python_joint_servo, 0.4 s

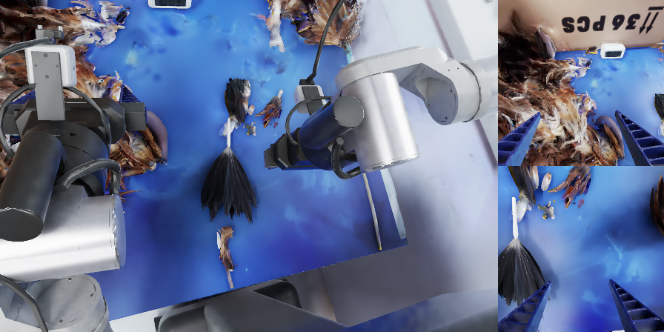R joints -78 -50 81 -119 -70 77 10, 284 -102 75, 10 0 -99, -18 -98 -2, 79. L joints -8 9 7 -138 15 84 92, 437 215 185, 80 -14 -59, -16 -99 1, 103. Camera 182 160 711, 17 -27 -95, -26 -94 22
right.servo_j([-1.358, -0.876, 1.412, -2.083, -1.214, 1.340, 0.178])
right.gripper.move(0.079)
left.servo_j([-0.141, 0.153, 0.128, -2.402, 0.265, 1.462, 1.610])
left.gripper.move(0.103)

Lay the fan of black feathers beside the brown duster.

right.servo_j([-1.381, -0.645, 1.333, -1.820, -1.293, 1.418, 0.159])
right.gripper.move(0.080)
